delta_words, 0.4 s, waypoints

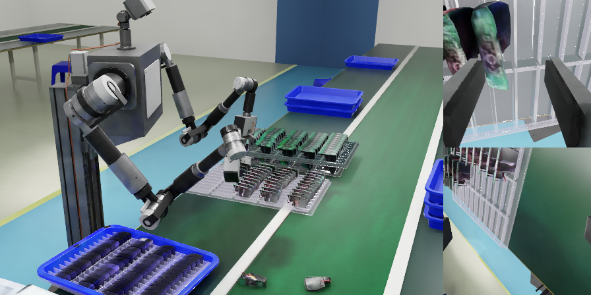R 45 656 1583, 8 69 72, -7 72 -69, 70. L 77 759 2002, -17 97 -17, -39 -23 -89, 31. Camera 873, 0 34 94, 100 0 0

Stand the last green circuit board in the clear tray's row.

done
